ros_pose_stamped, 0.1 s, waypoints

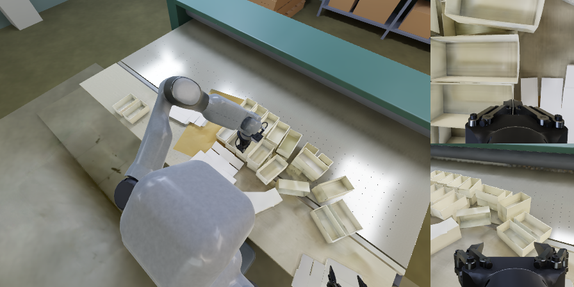R 298 -442 260, 75 33 -57, 39 -92 -1, 89. L 519 145 99, 6 -1 -100, -100 -1 -6, 4. Camera 14 -103 1092, 39 34 -86, 67 -75 0
right_pose: {position: {x: 0.2980, y: -0.4420, z: 0.2602}, orientation: {x: -0.868, y: -0.175, z: -0.454, w: 0.098}}
right_gripper: {position: 0.0894}
left_pose: {position: {x: 0.5185, y: 0.1445, z: 0.0985}, orientation: {x: -0.709, y: 0.705, z: -0.023, w: 0.018}}
left_gripper: {position: 0.0036}

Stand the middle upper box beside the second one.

left_pose: {position: {x: 0.5201, y: 0.1469, z: 0.1048}, orientation: {x: -0.708, y: 0.706, z: -0.020, w: 0.023}}
left_gripper: {position: 0.0002}
